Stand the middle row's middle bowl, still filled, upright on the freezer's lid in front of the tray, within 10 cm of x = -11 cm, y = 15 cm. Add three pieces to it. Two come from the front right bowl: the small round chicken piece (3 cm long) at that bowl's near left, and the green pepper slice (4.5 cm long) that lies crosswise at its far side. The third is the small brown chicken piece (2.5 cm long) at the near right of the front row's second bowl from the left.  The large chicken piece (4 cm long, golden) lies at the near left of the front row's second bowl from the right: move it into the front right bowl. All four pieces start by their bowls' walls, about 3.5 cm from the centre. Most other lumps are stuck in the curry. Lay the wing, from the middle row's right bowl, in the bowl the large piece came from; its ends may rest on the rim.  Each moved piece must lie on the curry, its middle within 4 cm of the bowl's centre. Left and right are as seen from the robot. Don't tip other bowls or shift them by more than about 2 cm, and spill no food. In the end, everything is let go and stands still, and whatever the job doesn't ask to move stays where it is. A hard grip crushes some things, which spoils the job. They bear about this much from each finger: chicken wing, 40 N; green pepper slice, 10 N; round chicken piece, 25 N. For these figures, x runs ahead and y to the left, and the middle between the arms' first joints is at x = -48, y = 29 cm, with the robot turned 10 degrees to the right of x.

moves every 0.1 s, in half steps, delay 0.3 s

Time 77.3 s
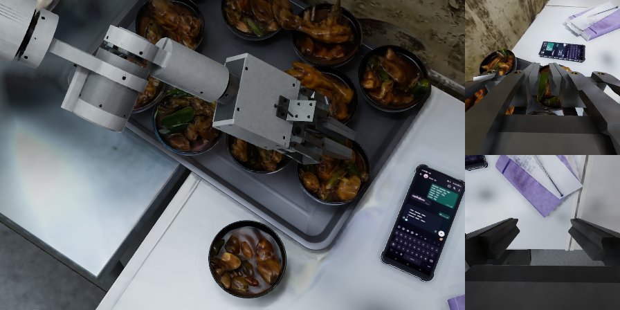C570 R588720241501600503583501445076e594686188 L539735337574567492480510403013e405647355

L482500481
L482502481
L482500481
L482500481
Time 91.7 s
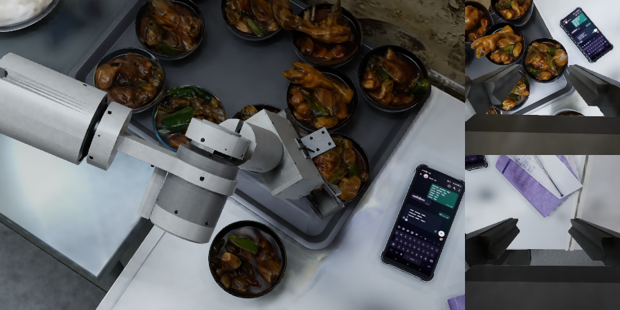C570 R588720241501600503583501445076e594686188 L531737331537590523545505411072e425650328

L501504502
hold
hold
hold
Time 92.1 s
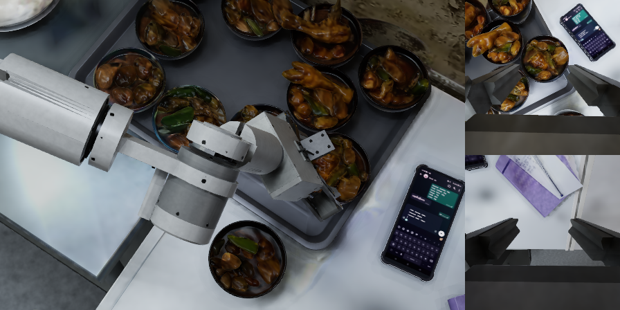C570 R588720241501600503583501445076e594686188 L531739331537590523544505410072e425649328

hold
L500504500500500500461
L501506502500500500461
L501506502500500500471
L500504500500500500490
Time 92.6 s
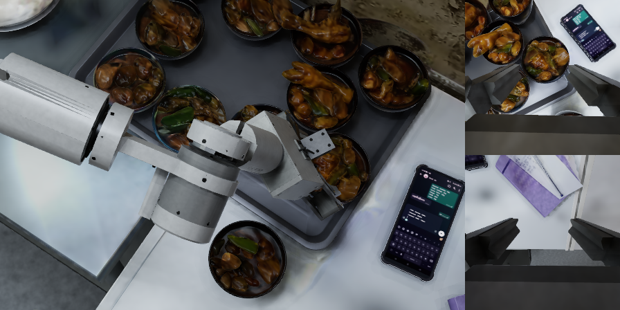C570 R588720241501600503583501445076e594686188 L531739331537590523544505411063e425649328

L500506500500500500505
L500506500
L500506500
L500504500
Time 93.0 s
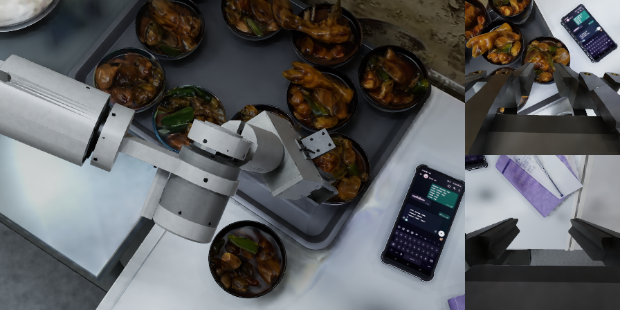C570 R588720241501600503583501445076e594686188 L531740332537590523545504411031e426650328

L500504500e504490499
L500504500e504488499
L500504500
L500504500
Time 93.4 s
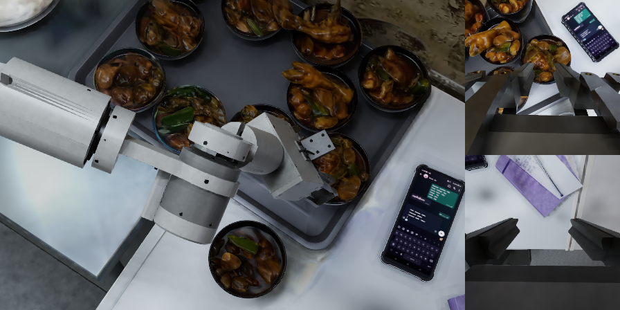C570 R588720241501600503583501445076e594686188 L530742331537590523544505411032e426650327

L500504500
L501504502
L500506500
L500504500
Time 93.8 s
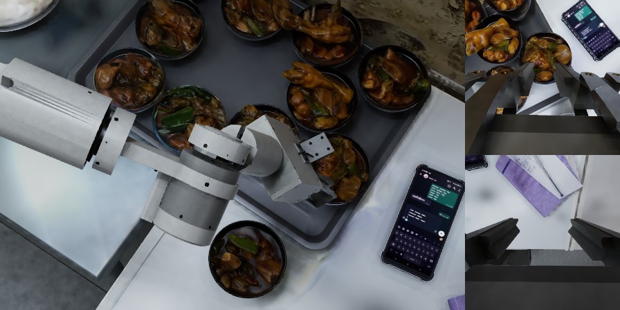C570 R588720241501600503583501445076e594686188 L531742331537590523544505410032e426649327

L500504500
hold
Le503490498
Le504490499
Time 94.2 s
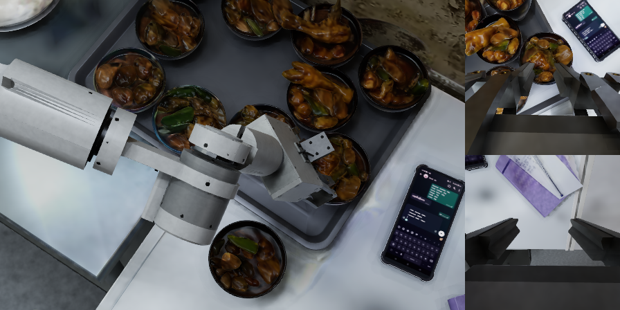C570 R588720241501600503583501445076e594686188 L531742332537590523545504411032e426649327

hold
hold
hold
hold
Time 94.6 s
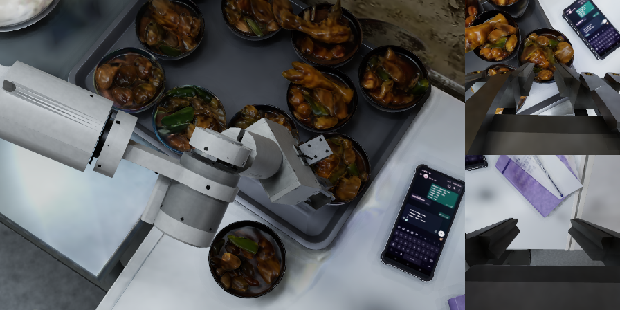C570 R588720241501600503583501445076e594686188 L531743331537590523544505411032e426649327

L500502500
L500504500
L499504498
L499506498
L499506498
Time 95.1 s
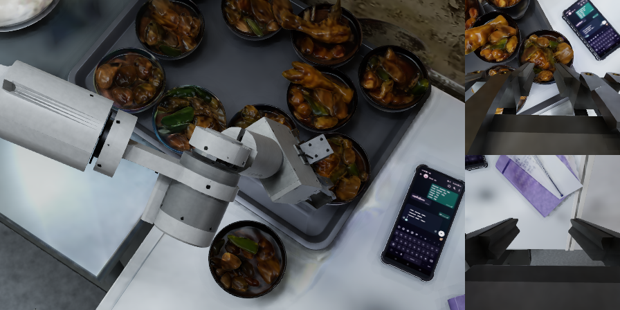C570 R588720241501600503583501445076e594686188 L531743331537590523544505410032e426649327

hold
L502504499
L503504501
L499504498
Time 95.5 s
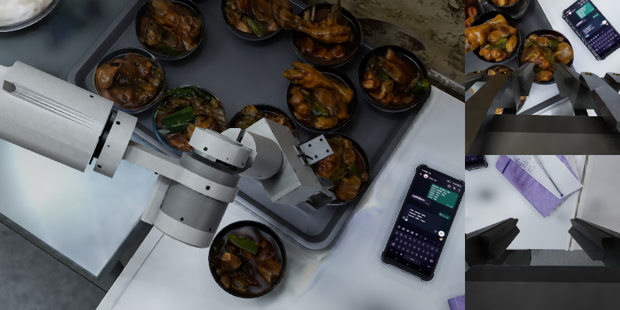C570 R588720241501600503583501445076e594686188 L531744331537590523545504411032e426649327

L499504498
L500504500e505490497
L500504500e505488497
hold
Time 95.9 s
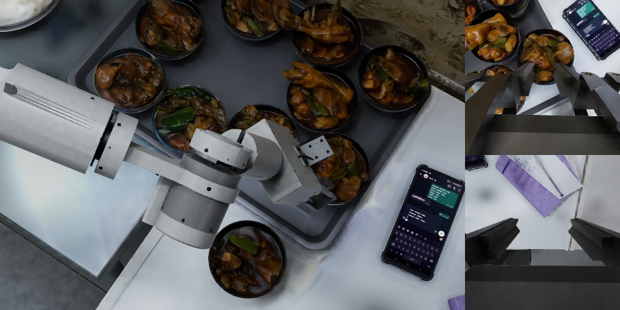C570 R588720241501600503583501445076e594686188 L531745331537590523545504411032e426649326

L500504500
L500504500
L500504500
L500504500
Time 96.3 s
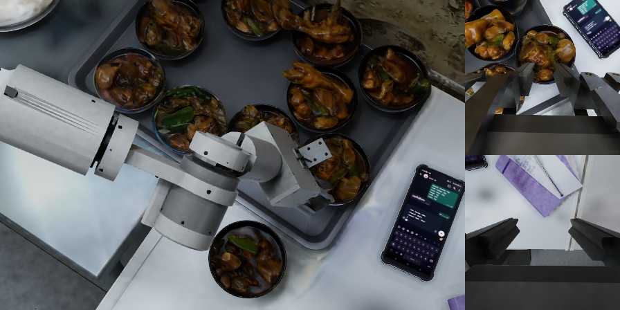C570 R588720241501600503583501445076e594686188 L531746331537590523544505410032e427648326

L500504500
hold
L500504500
L500506500
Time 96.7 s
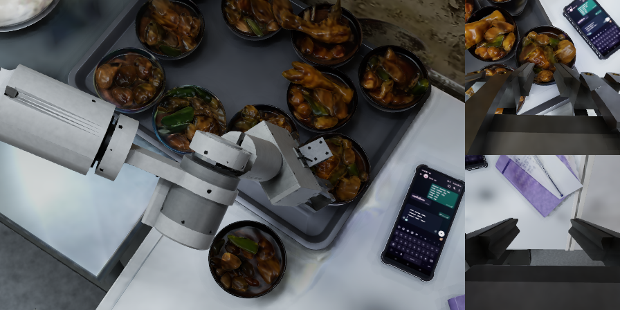C570 R588720241501600503583501445076e594686188 L531746331537590523544505411032e427648326

L500504500
L502504499
L500504500
L499504498e503490498
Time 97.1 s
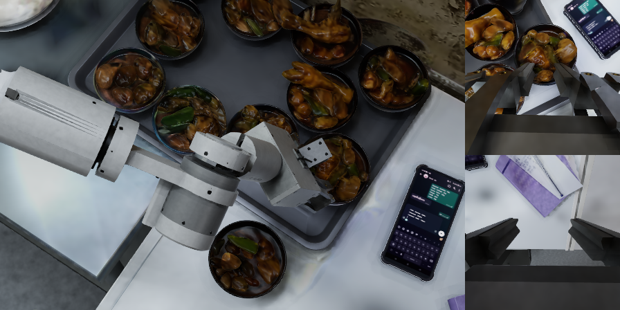C570 R588720241501600503583501445076e594686188 L531747331537590523545504411032e427649326

L500504500e505490497
L500500500
L500500500
hold
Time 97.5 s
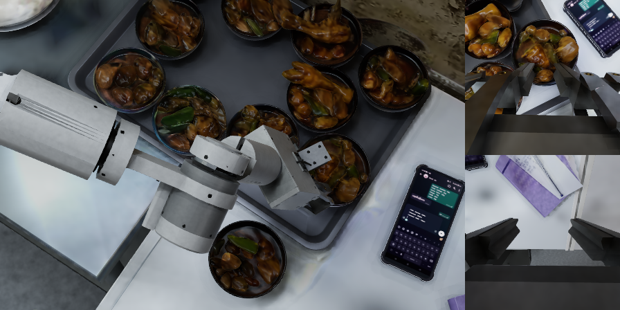C570 R588720241501600503583501445076e594686188 L531748331537590523544505410032e427649325

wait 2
L500500500500500500492
L500500500500500500492
L500500500500500500494
hold
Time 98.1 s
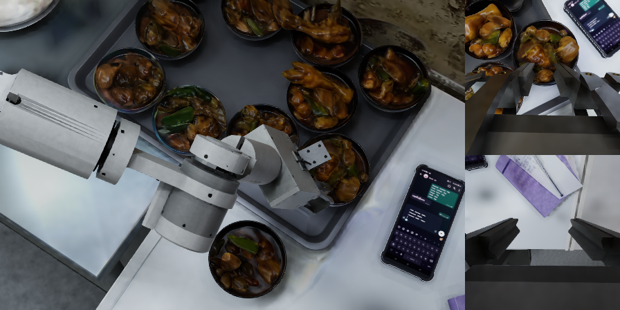C570 R588720241501600503583501445076e594686188 L531748331537590523544505410031e427648325

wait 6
L498494501
L497488502
L498484501
L500484500
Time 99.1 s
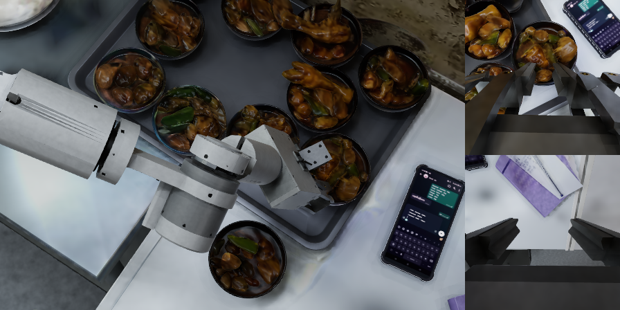C570 R588720241501600503583501445076e594686188 L531748331537590523544504410027e427648326

L501484502
L501484502
L500490500
hold
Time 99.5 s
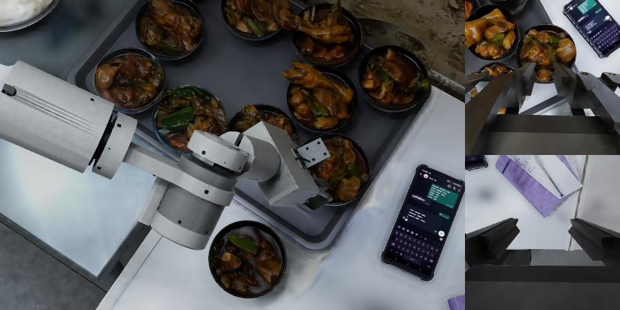C570 R588720241501600503583501445076e594686188 L530745331537590523544505410027e427646327

hold
hold
L500482500
L500466500501502502500
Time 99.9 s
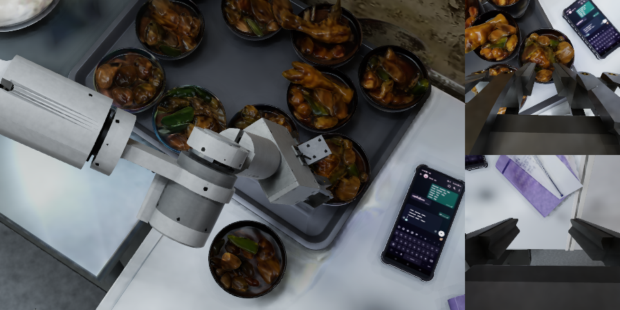C570 R588720241501600503583501445076e594686188 L530744331537590523544505410027e427644328

L492456488
L482452473
L483472475
L487492480
L485498481
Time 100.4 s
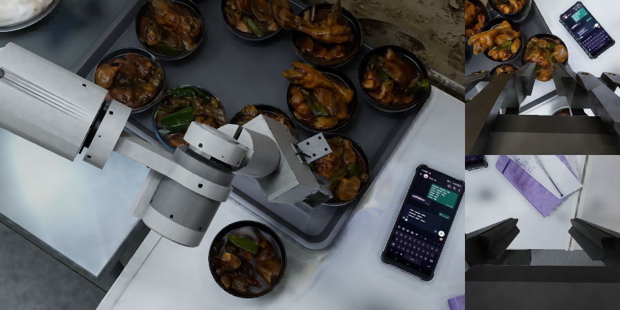C570 R588720241501600503583501445076e594686188 L528735328536590523544505410027e427640330

L484500477
L486500478
L486500478
L487500484
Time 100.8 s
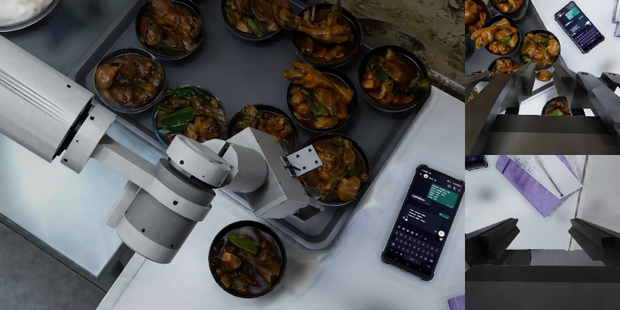C570 R588720241501600503583501445076e594686188 L525734323536590523544505410027e426638333

L489498483
L487498480
L484500477
L484500477
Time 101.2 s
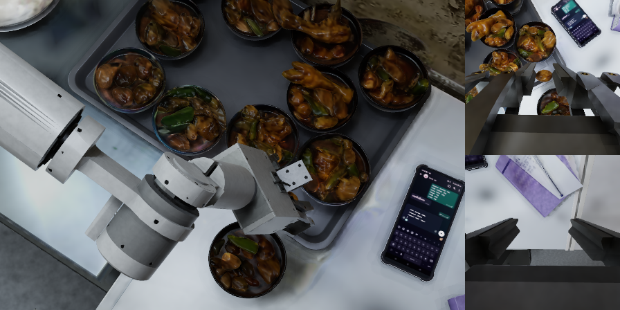C570 R588720241501600503583501445076e594686188 L522734319536590523544505410027e425638333

L486500478
L486500478
L486500478
L491500487
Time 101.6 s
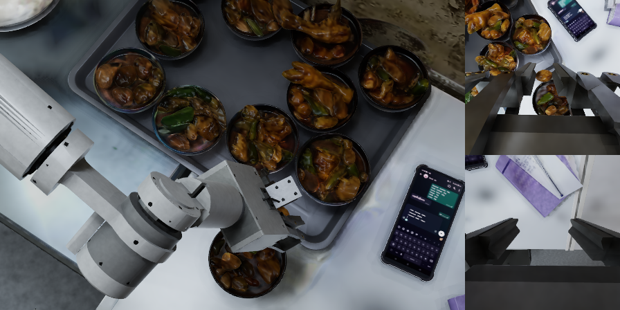C570 R588720241501600503583501445076e594686188 L518734314536590523544505410027e425637334

L491502487
L487502480
L484502477
L486502478
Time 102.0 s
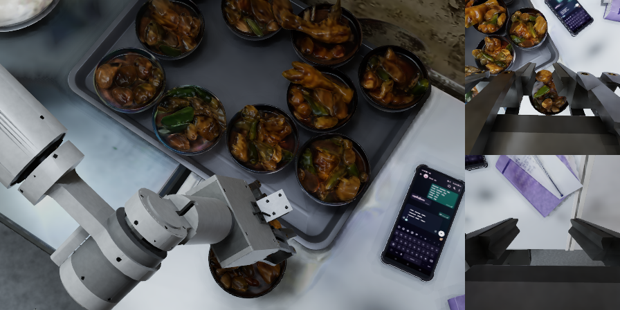C570 R588720241501600503583501445076e594686188 L516734310536590523544505410027e425637334

L486502478
L486502478
L486502478e499514498
L490502485e499512498
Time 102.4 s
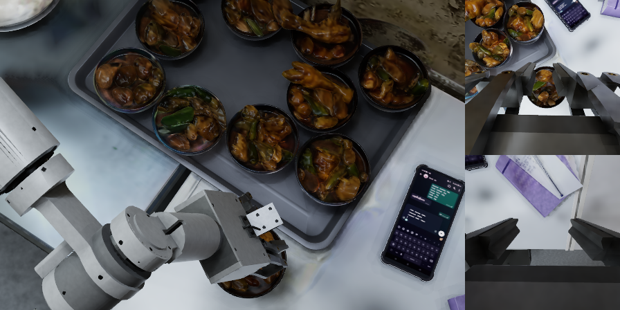C570 R588720241501600503583501445076e594686188 L513734306536590523544505410027e425638333

L492508488
L492510488
L492510488
L492508488
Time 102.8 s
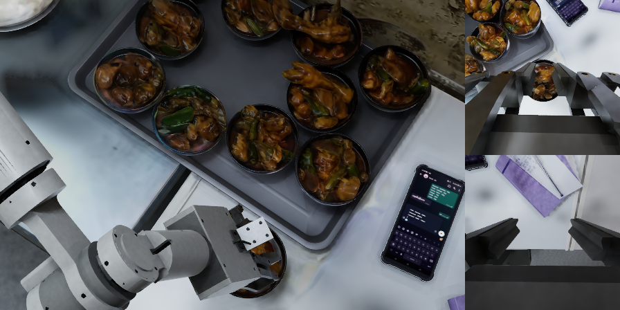C570 R588720241501600503583501445076e594686188 L511734302537590523544505410027e425639333

L493508490
L496508491
L494508492
L494506492
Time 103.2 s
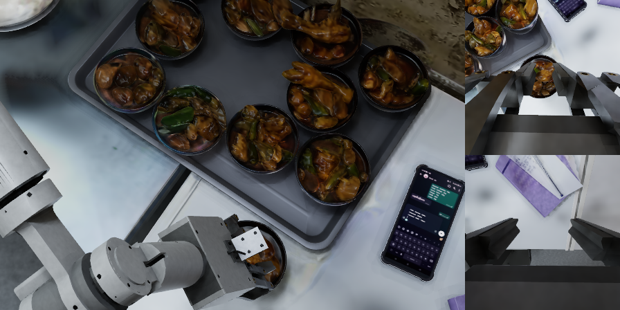C570 R588720241501600503583501445076e594686188 L509736300537590523544505410027e426640332

L496504493
L498502497
L500504500
L500508500
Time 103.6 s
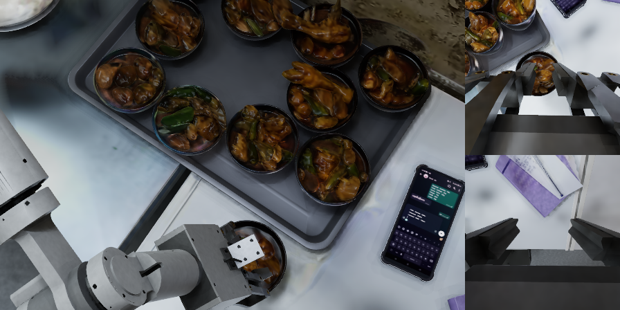C570 R588720241501600503583501445076e594686188 L508738298537590523544505410027e426641331

L502508499
L501506497
L499506498
L500506500
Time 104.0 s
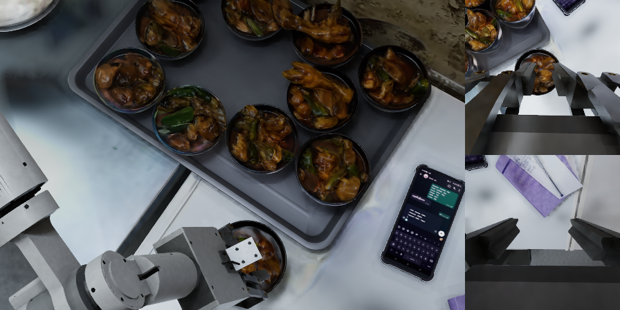C570 R588720241501600503583501445076e594686188 L508739298536590523544506410027e426642331

L500504500
L499504498
L502504499
L502504499
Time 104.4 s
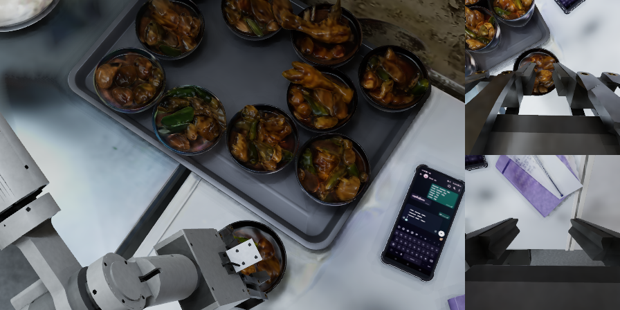C570 R588720241501600503583501445076e594686188 L508740298536590523544506410027e426643331

L500506500
L500506500
L500504500
L500504500
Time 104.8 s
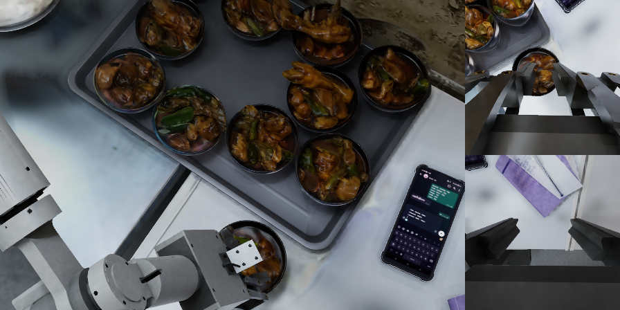C570 R588720241501600503583501445076e594686188 L508741298536590523544506410027e426643330

L502504499
hold
hold
hold
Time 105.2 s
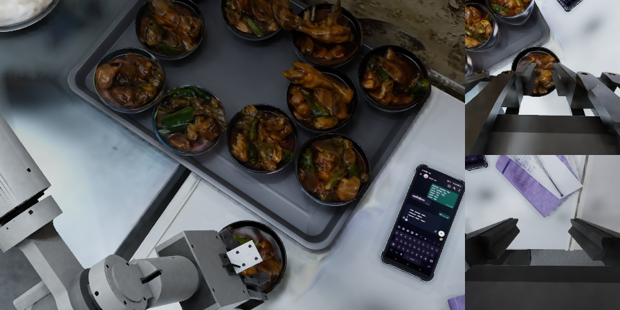C570 R588720241501600503583501445076e594686188 L508742298536590523544506410027e426644330

hold
L499504498
L500504500
L500504500
hold
L500504500
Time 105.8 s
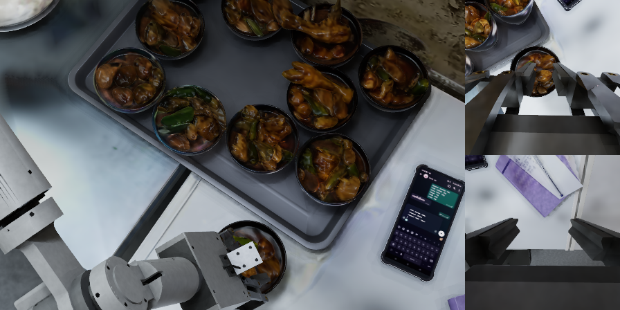C570 R588720241501600503583501445076e594686188 L508742298536590523544506410027e426644330

L500504500
L500504500
L500504500
L500504500
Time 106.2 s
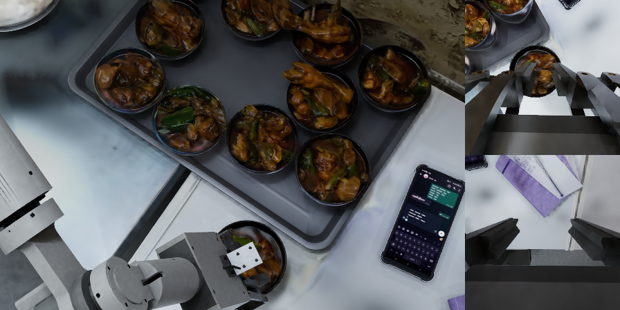C570 R588720241501600503583501445076e594686188 L508743298536590523544506410027e426645330

L500506500
hold
hold
L500504500
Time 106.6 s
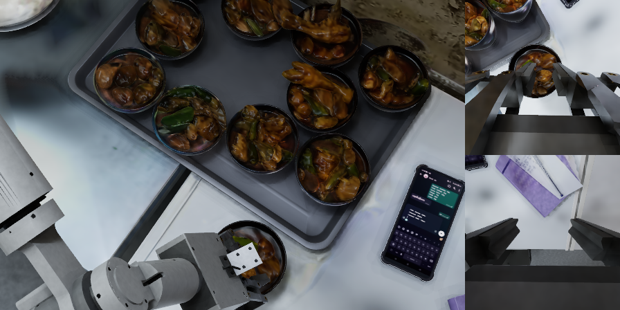C570 R588720241501600503583501445076e594686188 L508744298536590523544506410027e426645330

L500506500
L500504500
L500504500
L500504500
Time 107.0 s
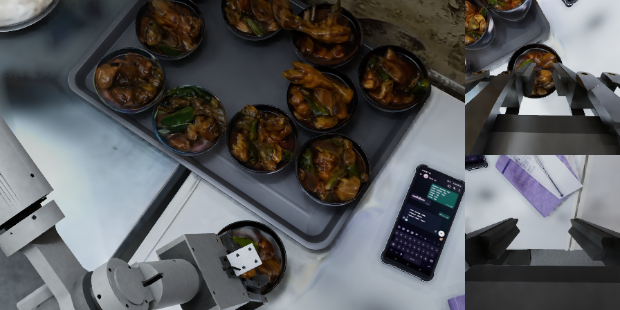C570 R588720241501600503583501445076e594686188 L508745298536590523544506410027e426646330

hold
L500504500
L500504500
L500504500
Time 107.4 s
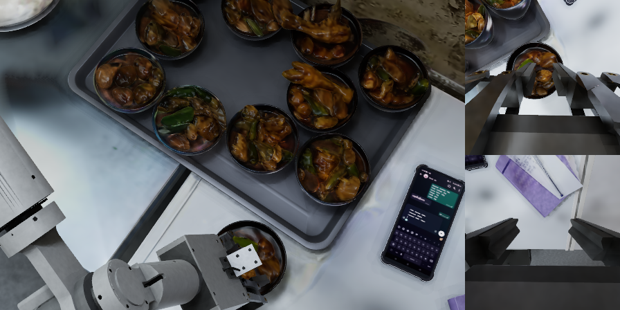C570 R588720241501600503583501445076e594686188 L508746298536590523544506410027e426646330

hold
L500504500
L500504500
L500504500
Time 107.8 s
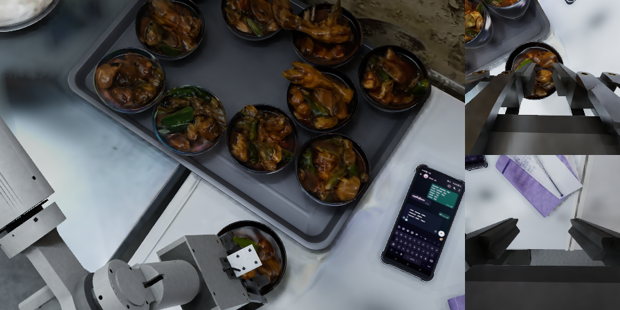C570 R588720241501600503583501445076e594686188 L508746298536590523544506410027e426647329

L500504500
L500506500
L500506500
L500500500
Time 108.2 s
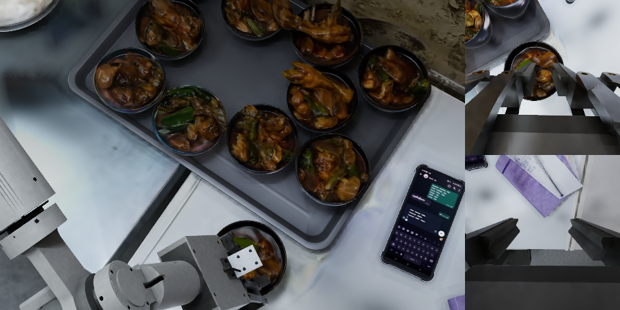C570 R588720241501600503583501445076e594686188 L508747298537590523543506410027e426647329

L500500500
L499500498
L499498498
L498496501
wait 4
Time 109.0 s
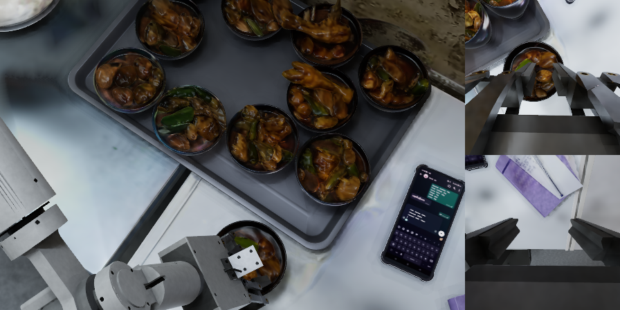C570 R588720241501600503583501445076e594686188 L508747298537590523543506410027e426647329

L500500500500500500509
L500500500500500500509
L500500500500500500507
hold
hold
